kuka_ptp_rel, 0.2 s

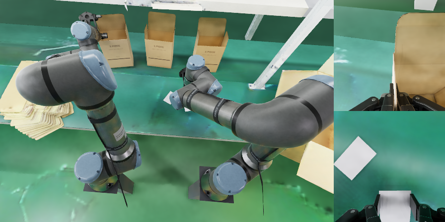R joints -53 -97 -124 -49 90 21, 442 -123 63, 0 0 -100, 26 -97 1, 52. L joints -66 -108 -107 -10 81 9, 717 414 225, 70 14 -70, 20 -98 0, 3. Camera -120 -22 955, 47 1 -88, 7 -100 2

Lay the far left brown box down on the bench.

R: GRIP(41.7)
L: PTP_REL {A1 2.12, A2 7.47, A3 -7.47, A4 -0.89, A5 -1.30, A6 1.72}
L: GRIP(0.0)
